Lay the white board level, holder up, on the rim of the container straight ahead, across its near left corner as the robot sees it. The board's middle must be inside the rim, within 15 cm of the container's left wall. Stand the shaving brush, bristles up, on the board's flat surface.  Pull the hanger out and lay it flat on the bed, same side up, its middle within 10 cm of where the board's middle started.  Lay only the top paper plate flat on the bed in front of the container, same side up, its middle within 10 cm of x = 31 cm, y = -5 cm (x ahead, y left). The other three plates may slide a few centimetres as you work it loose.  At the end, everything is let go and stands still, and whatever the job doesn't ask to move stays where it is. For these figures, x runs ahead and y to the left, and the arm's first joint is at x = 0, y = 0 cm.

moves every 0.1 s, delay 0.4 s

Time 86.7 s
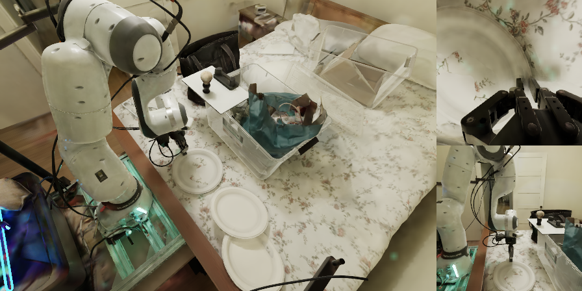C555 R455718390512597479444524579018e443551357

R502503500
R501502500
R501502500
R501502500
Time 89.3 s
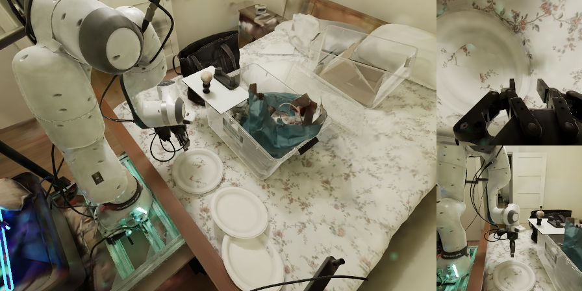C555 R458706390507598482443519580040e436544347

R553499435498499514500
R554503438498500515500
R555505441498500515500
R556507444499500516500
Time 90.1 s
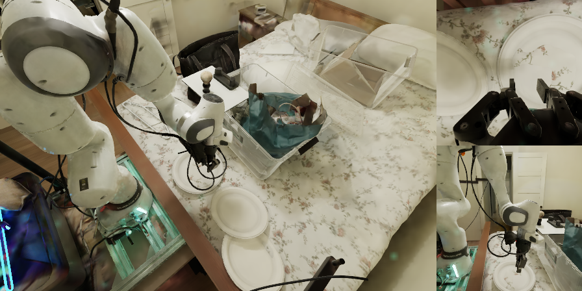C555 R488696354489597479441511580040e434540331

R506511495500499507500
R498508501500499506500
R497505501500499505500
R497503501500499505500
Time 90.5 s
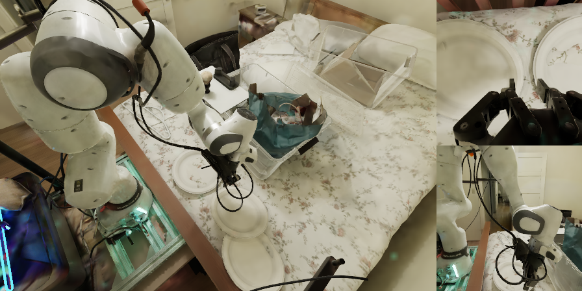C555 R503697339479595478441505580040e444543329

R498503502501500504500
R499503502
R500503501
R500502500
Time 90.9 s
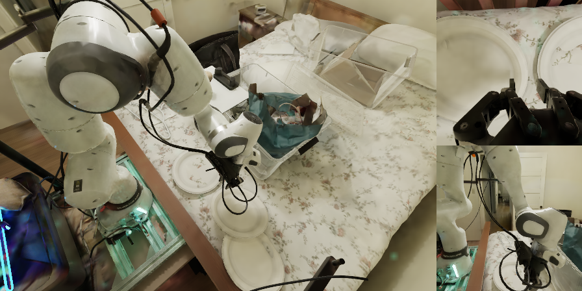C555 R504698338476595478440504580040e448544329

R500500499
hold
hold
hold
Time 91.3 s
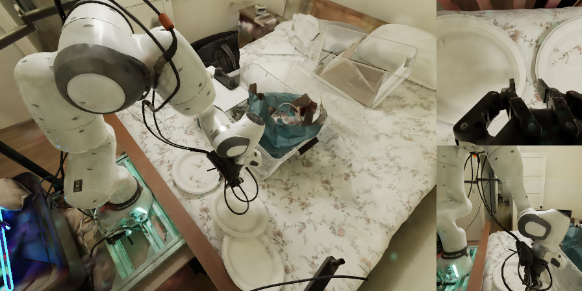C555 R504699338474594478440501580040e449545330

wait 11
R498500500
R498500500
R494507496495489498500
R491513493491479497500
R489519491488472495500
R489524493487471493500
R491531493491478494500
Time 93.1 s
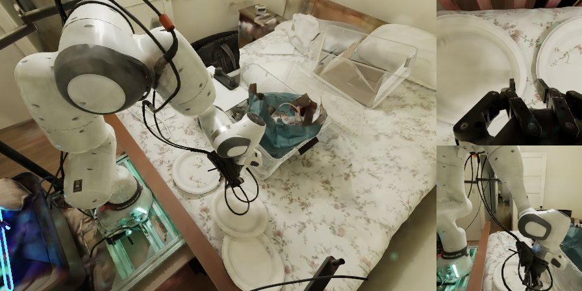C555 R504699338474594478440501580040e450545330

R493536492495486495500
R497536492498493497500
R500534492499497497500
R503525497500498497500
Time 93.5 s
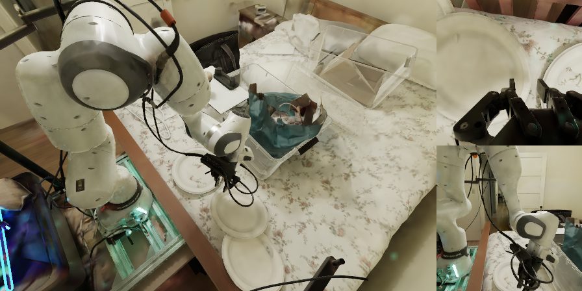C555 R500702334483591461421511560040e450546332

R504518501500499497500
R506512504500499497500
R507509504500499497500
R508508504501499497500
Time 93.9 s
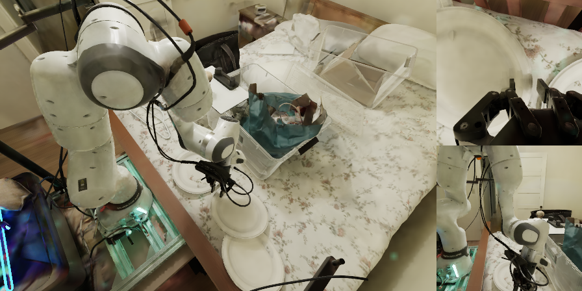C555 R497710331488590457416514553040e454548334

R508508503501499497500
R506508503
R504506502
R502504501
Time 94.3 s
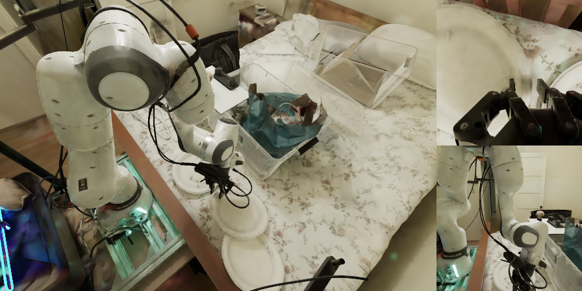C555 R496711331488590457416514553040e455549335

R501502501
hold
hold
hold
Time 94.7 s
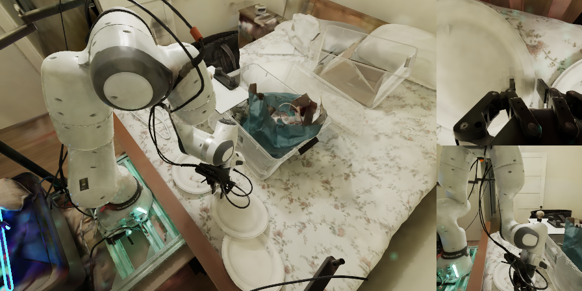C555 R498713332490590458416516552040e456550336

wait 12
R500499499500500500460
R499499499500500500460
R499499499500500500463
R499499499500500500472
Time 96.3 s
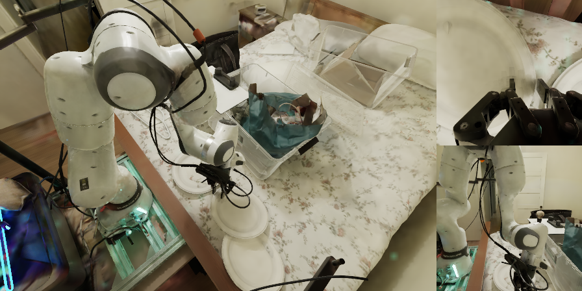C555 R498714332490590458416516552040e457551336

R499499499500500500481
R499500499500500500481
R499500499500500500481
hold
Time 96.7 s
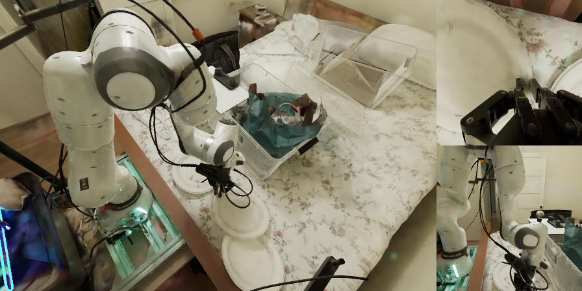C555 R498714332491590458416516552019e457551336

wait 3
R499494501498500498490
R498488503496500496490
R498479502494500494490
R498471500492500493490
R502465491491501494490
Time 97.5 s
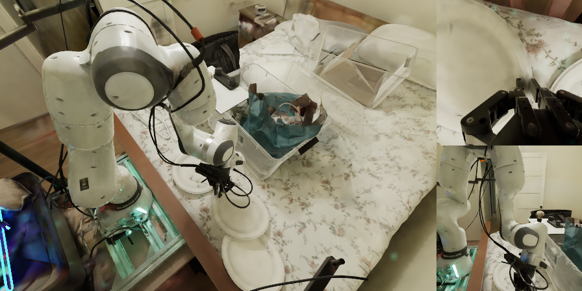C555 R498713332491590458416516552019e456550336

R506462484490502496490
R512467472491503498490
R517473464492504500490
R514483470495503501490
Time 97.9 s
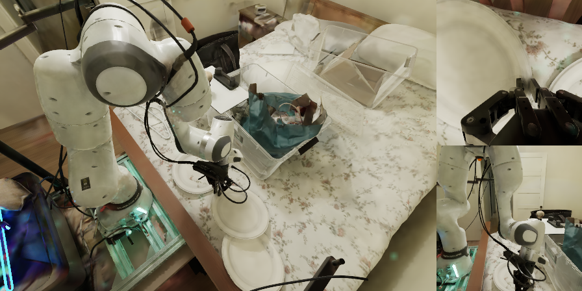C555 R498709332495589454417522551018e453548336

R517489468496503503490
R521492464496503504490
R522493466496503504490
R525495463496503504490
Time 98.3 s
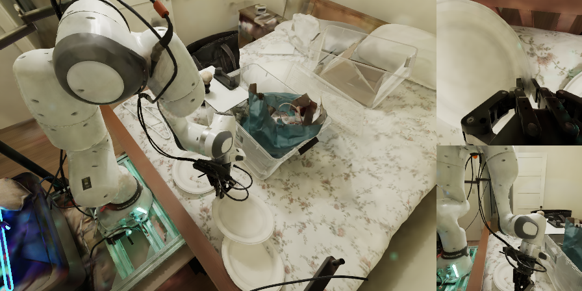C555 R500701325496585448420528553018e447545333

R524497465496503505490
R523499467496503505490
R518501477496502505490
R516502481497502505490
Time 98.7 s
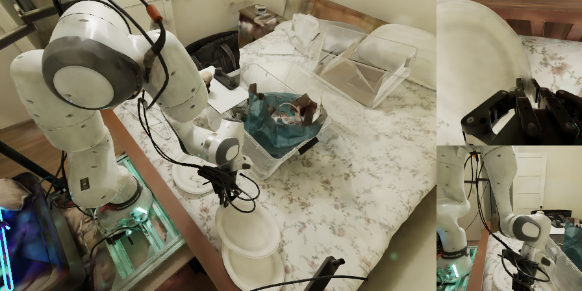C555 R504698315493585447422528556018e447544330

R514502484497501505490
R513502485497502505490
R512502486497502504490
R511502488498502504490
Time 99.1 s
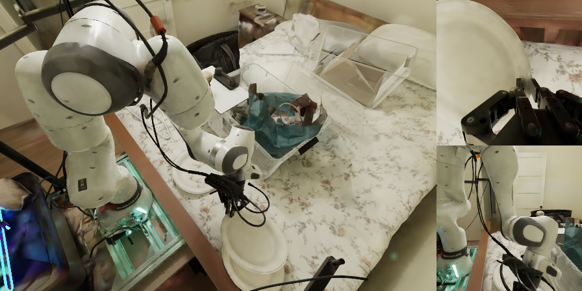C555 R509697305489583446423528558018e450545328

R510502490498501504490
R509502491498501505490
R509502491498502505490
R509502491499502504490
